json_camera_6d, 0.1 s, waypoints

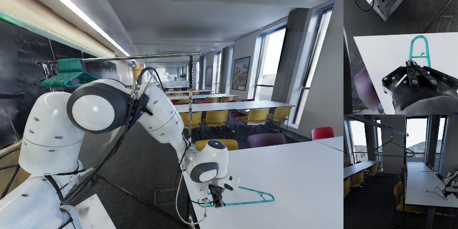R 214 435 588, 11 94 33, -11 -31 94, 8. Camera 683, -3 -96 -28
{"arm": {"position": [0.214, 0.435, 0.588], "rotation": [-0.987, 0.143, -0.071, -0.113, -0.314, 0.943], "gripper": 0.008}}

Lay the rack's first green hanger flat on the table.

{"arm": {"position": [0.226, 0.435, 0.602], "rotation": [-0.981, 0.177, -0.078, -0.129, -0.297, 0.946], "gripper": 0.000}}
